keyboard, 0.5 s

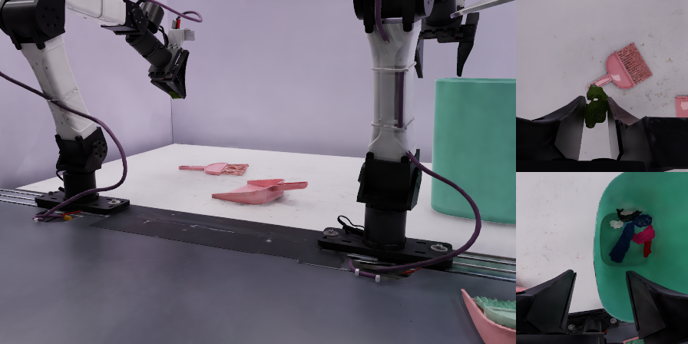R 363 -2 903, 33 80 49, 86 -5 -50, 63. L -208 60 1186, 48 59 65, 81 -1 -59, 26. Camera 280, 0 23 97, 100 0 0

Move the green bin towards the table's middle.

R> w1 L> x26
